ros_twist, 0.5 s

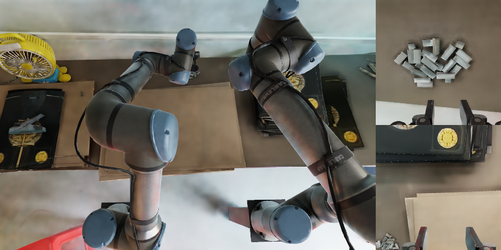R 515 -210 288, 0 0 -100, -100 0 0, 48. L 740 27 68, 34 5 -94, -14 99 0, 34. Camera 66 16 1002, 34 0 -94, -2 -100 -1

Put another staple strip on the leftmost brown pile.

right_twist: {linear: {x: 0.000, y: 0.000, z: 0.000}, angular: {x: 0.00, y: 0.00, z: 0.00}}
right_gripper: {position: 0.048}
left_twist: {linear: {x: 0.016, y: -0.039, z: -0.028}, angular: {x: 0.00, y: 0.00, z: 0.00}}
left_gripper: {position: 0.034}
